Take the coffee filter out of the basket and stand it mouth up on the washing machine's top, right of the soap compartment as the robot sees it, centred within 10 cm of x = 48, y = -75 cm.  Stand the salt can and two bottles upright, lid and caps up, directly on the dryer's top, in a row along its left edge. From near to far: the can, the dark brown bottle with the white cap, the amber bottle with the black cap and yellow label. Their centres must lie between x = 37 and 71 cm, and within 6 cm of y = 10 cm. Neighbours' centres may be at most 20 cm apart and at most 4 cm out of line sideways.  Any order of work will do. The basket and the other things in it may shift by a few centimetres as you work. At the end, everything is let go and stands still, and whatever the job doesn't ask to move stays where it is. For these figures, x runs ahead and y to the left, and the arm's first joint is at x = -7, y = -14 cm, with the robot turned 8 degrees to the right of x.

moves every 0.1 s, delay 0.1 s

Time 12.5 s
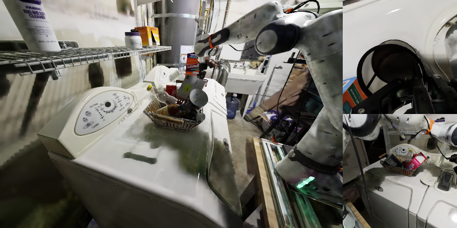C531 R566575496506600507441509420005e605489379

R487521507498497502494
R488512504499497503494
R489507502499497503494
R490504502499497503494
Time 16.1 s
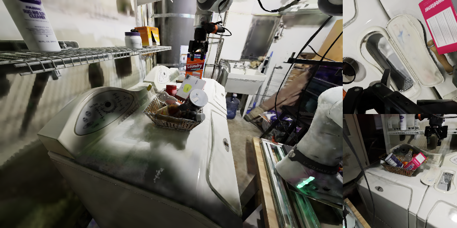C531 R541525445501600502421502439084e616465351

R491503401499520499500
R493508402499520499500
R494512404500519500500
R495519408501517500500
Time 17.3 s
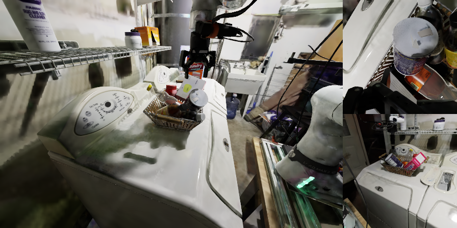C531 R529535376503600495406501467084e637457332

R503503504503503502500
R502503504503503502500
R502503504503503502500
R502502503503502502500
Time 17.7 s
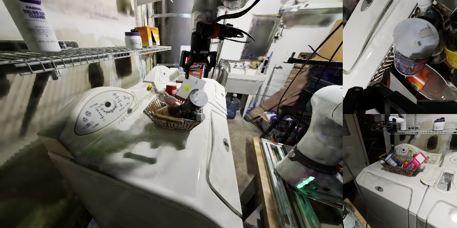C531 R529535376502600496405501468084e638457332

R502501502
hold
hold
hold
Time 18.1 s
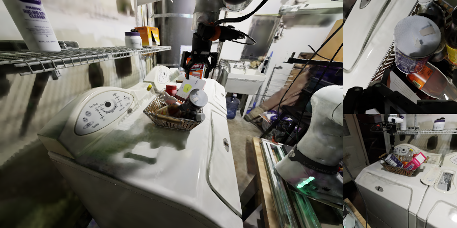C531 R530535377501600498405500470084e640457331

hold
hold
hold
hold
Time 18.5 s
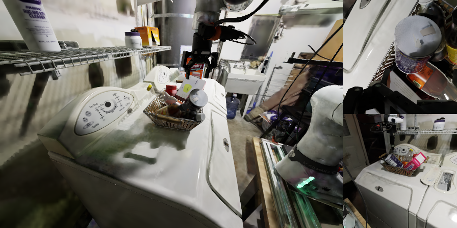C531 R530535377500600498405500470084e640457332

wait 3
R500510498
R500520496500501499500
R502532493
R503539490499501499500
R503539490
R503535490
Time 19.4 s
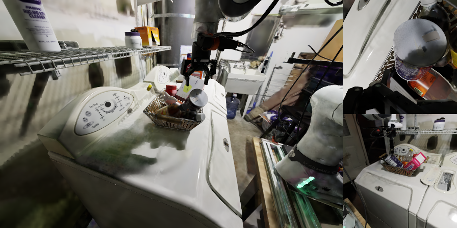C531 R530544375501600498405500470084e640457332

R502529491
R501525492
R501523492
R501522492
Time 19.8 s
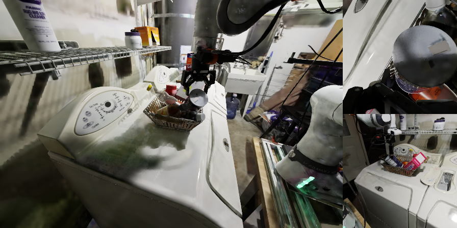C531 R531553373501600498405501470084e639457332

R500519493
R500515494
R500509495
R499505496
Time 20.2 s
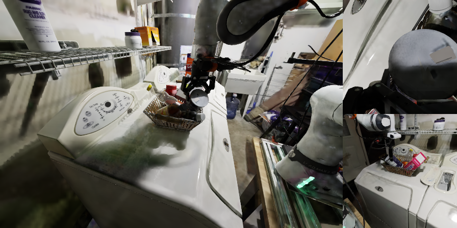C531 R532558372501600498405500470084e638457332

R499502497
R499502497
R499502497
R499502497
R498501497
R499501498
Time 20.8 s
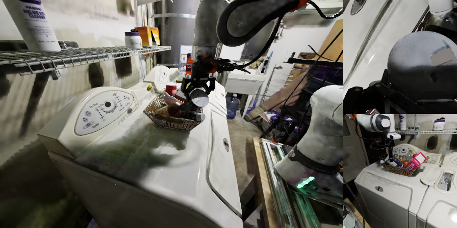C531 R532559372501600498405501470084e638457332

hold
hold
hold
hold
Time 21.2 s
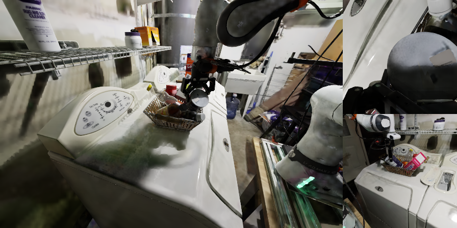C531 R532559371501600497404500471084e638457332

hold
hold
R499500500500500500460
R499500500500500500460
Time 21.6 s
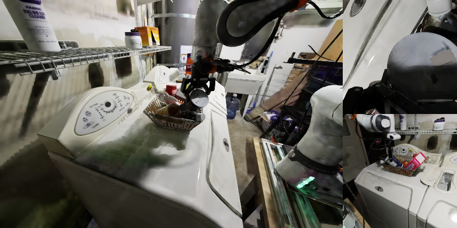C531 R532559371501600497404500471083e638457332

R499500500500500500460
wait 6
R499490499
R500480498
R500465497
R501451495
R503438492498501499490
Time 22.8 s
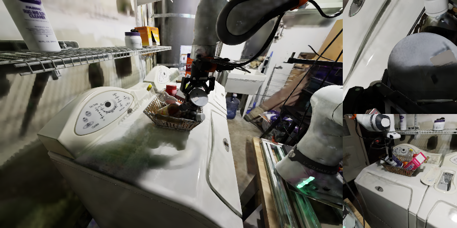C531 R530557371501600497404500471083e638457331

R505431490496503499490
R504426483489507498490
R501426476483510498490
R498433474480512497490
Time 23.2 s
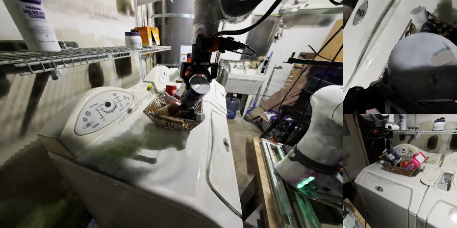C531 R529541366501600490403498474083e640457331

R496441476479512496490
R497456483483510496490
R497467490486508496490
R500478496492505496490
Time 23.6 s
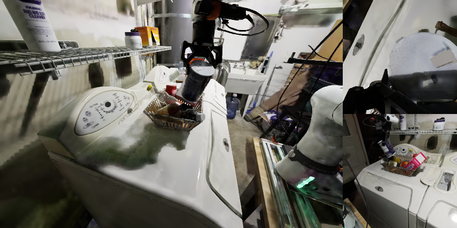C531 R527527358499596471401495485083e638457332

R503483500495503497490
R505485501497501497490
R507485501498501498490
R508485502
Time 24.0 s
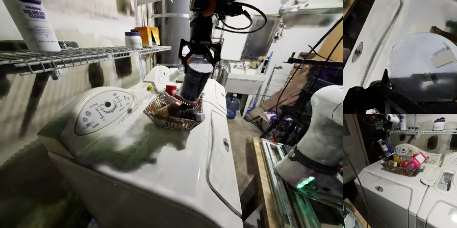C531 R525526357500594466401496488083e635457332

R508485502
R507487501
R505491500
R503495498
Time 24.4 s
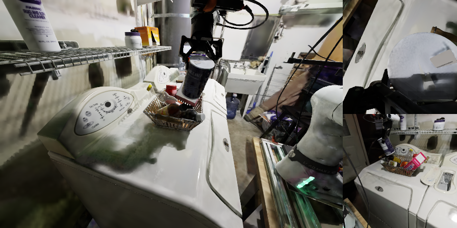C531 R526523358501594465401497489083e635457333

R502499497
R502500497
R501501498
R502501499
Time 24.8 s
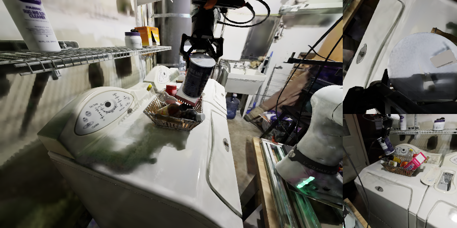C531 R527522358501594465401497489083e635457333

R502501500
R502501500
R502501500
R502502499
R501502499
hold
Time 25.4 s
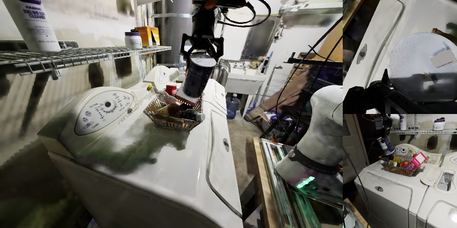C531 R527522357501594465401497489083e636457333

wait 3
R498500501
R495500491498501500490
R492500482496502500490
R486500460490505499490
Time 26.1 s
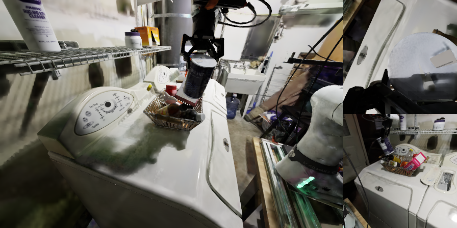C531 R527522356501593464401497489083e636457333

R481501443485507499490
R475502425481509498490
R471503415478510497490
R469515414479510497490
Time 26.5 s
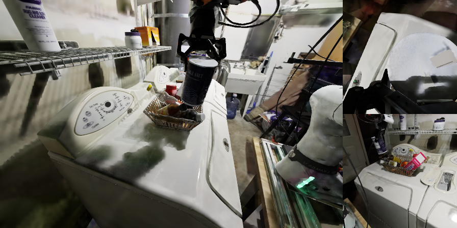C531 R523521339499586450400497496083e635457332

R469526417480510497490
R474546432486508498490
R478561446490506498490
R483572461495504498490
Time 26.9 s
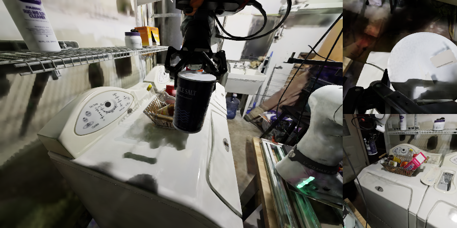C531 R515529314496576435400499505083e632457330

R486577471497502499490
R489576481
R491573487
R492558493
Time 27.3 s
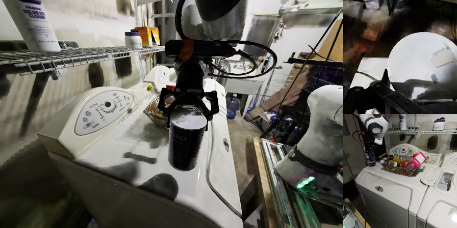C531 R512551304496574433400502508083e625458330

R493544497
R494529499
R494519499499499503490
R495511498499499503490
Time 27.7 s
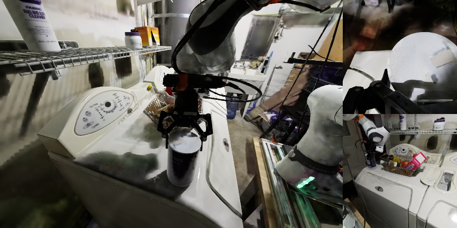C531 R512565304496574433400502508083e619460330

R495505498499499503490
R496503497
R496502497
R496502498
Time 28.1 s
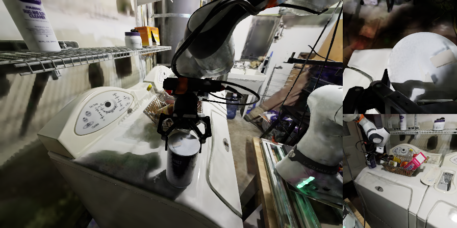C531 R511567304496574433400501508083e618460330

R497502498
R498502500
R498502501
R499502502
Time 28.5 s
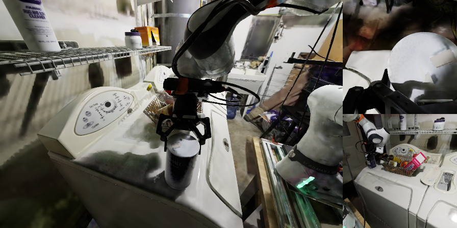C531 R511567303495573432400500507083e618461330

R499502502
R499502502
R499502501
R499502501
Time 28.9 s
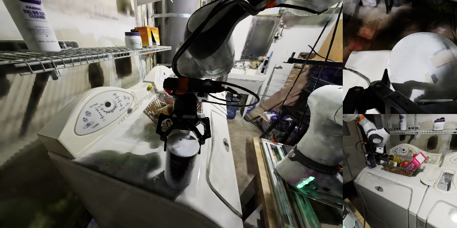C531 R510567303495573432400500507083e618461330

R499502501
R499502501
R499502501
R499502501500500499514
R499502501
R500502501
R500502501
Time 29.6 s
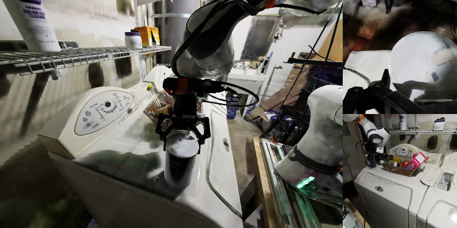C531 R510567303494573432400499508084e618461330

R502501500
R503499499
R503498499
R503498499
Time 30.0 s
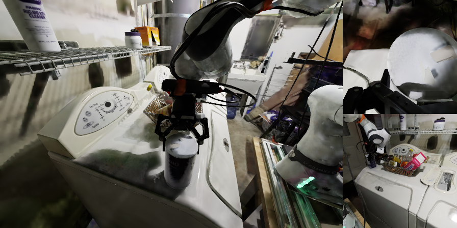C531 R510568303495573432400500508084e617461330

R503498499
R503498499
R503491505
R504484512
R504472524
R505462534
R507455541504498501500
R509453543507497502500
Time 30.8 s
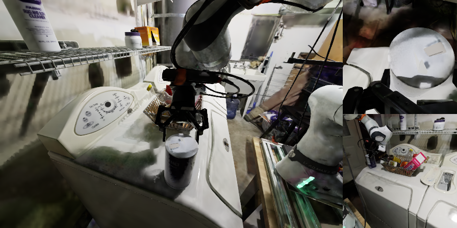C531 R510561309495573432400499506084e619460331

R512459535517492505500
R514466527525487509500
R515473518531484511500
R514478513534483513500
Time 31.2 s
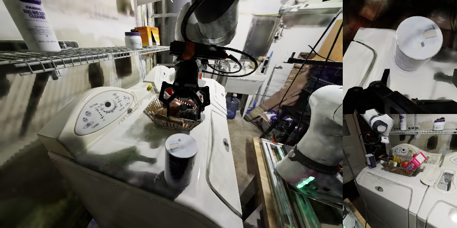C531 R512550321496583444400492495084e626458331

R511482513535483515500
R512487514535482517500
R514491518535482517500
R515494522535481517500
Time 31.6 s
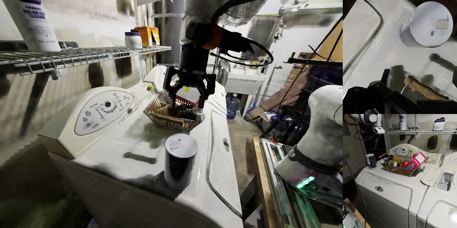C531 R514543326492597476406485470084e637457327

R516497525534481518500
R516499528534480518500
R517502531534480518500
R518504534535479518500
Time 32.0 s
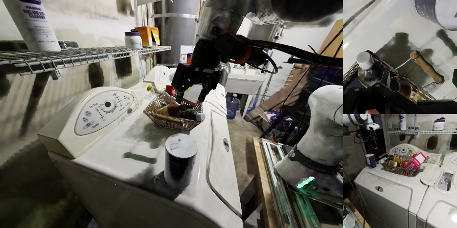C531 R516541333479597508417486447084e649457324

R518505534532480516500
R518505531530481515500
R516504523522485512500
R513503516517489510500
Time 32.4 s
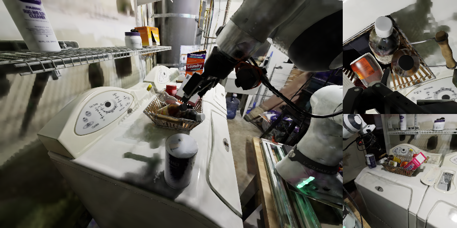C531 R519543344462586533431497428084e659458320

R510501508510493507500
R506499502505496505500
R503498499502498504500
R501497498501499504500
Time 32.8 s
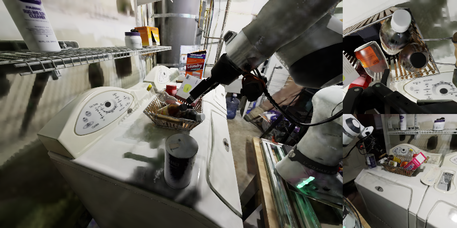C531 R522544347456581539436502424084e663459317

R500498498501499504500
R500498498501499503500
R501499498
R502499498
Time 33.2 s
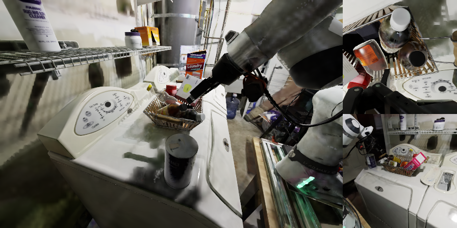C531 R522543347454579539436501423084e664460316

hold
hold
hold
hold
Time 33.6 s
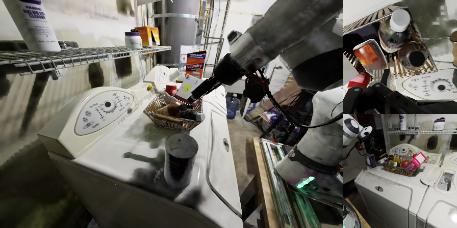C531 R523543347453579540436500423084e665460315

hold
hold
R494508504500500500472
R489515507500500500472
R483524511499500500475
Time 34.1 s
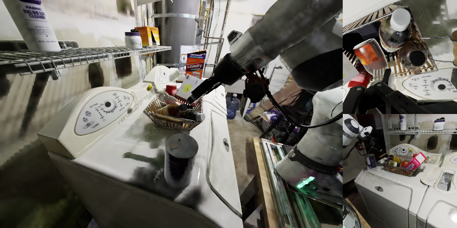C531 R522543347452578540436500423076e664460315

R479532513499500499484
R478532513499500499494
R478529511
R479522508
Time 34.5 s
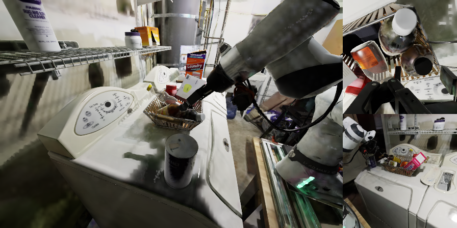C531 R519551351452578541436501423055e657458315

R480516506
R483512504
R485509504
R488505502
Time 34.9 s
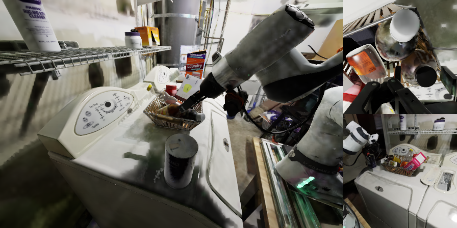C531 R516556353452578540436501423055e650457316

R489503501
R491501501
R492500500
R492500501
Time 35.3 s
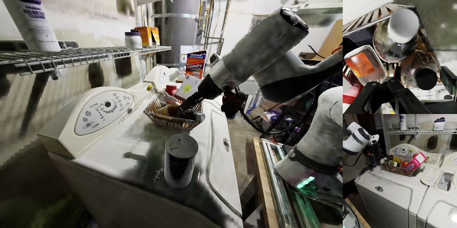C531 R515557354452578540436501423055e648457317

R492500500
R493501501
R495501501
R497501501
hold
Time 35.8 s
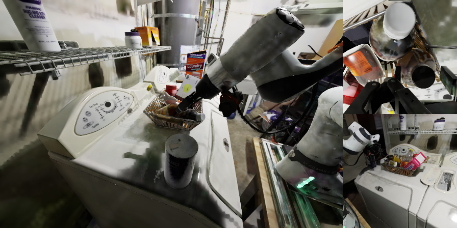C531 R513557354452578540436500423055e646457318

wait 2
R502499500
R502499500
R502499500
R502499500
R502499500
R502499500
R502499500500500500460
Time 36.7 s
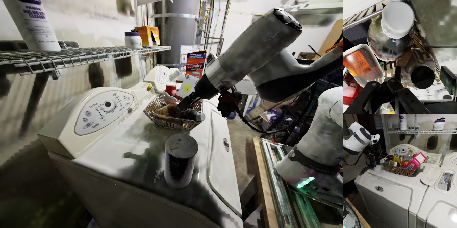C531 R513557354452579539436500423055e646457318

R502499500500500500460
R502499500500500500460
R502499500500500500460
R502500499500500499465
